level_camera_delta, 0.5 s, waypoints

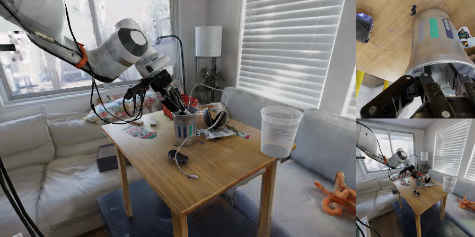R 9 257 666, 53 84 -11, 22 -1 98, 27. Camera 367, -1 38 93, 100 3 0

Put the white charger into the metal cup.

R498501498499500500477
